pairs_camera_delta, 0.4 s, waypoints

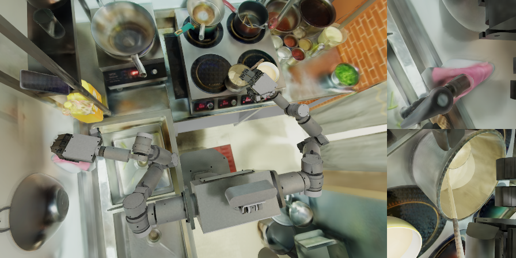R 314 -272 1033, -31 -28 91, 34 86 38, 48, tips -60 -63 139, -71 -119 138, -47 -137 136, -6 -90 64. L -491 85 774, -27 25 93, -93 19 -32, 93, tips -61 62 142, -79 164 130, -57 191 129, -11 105 32. Camera 1399, 10 -21 -97

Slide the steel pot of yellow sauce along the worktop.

R: position x=-2 y=+2 z=+34 rotation rx=-1.0 ry=+0.0 rz=-0.9 grip=+1 thumb thumb_x=+0 thumb_y=-1 thumb_z=+0 index index_x=+0 index_y=+0 index_z=+0 middle middle_x=+0 middle_y=+1 middle_z=+0 ring ring_x=+0 ring_y=+0 ring_z=+0 | L: position x=+0 y=+0 z=+0 rotation rx=+0.0 ry=+0.0 rz=+0.1 thumb thumb_x=+0 thumb_y=+0 thumb_z=+0 index index_x=+0 index_y=+0 index_z=+0 middle middle_x=+0 middle_y=-1 middle_z=+0 ring ring_x=+0 ring_y=+0 ring_z=+0
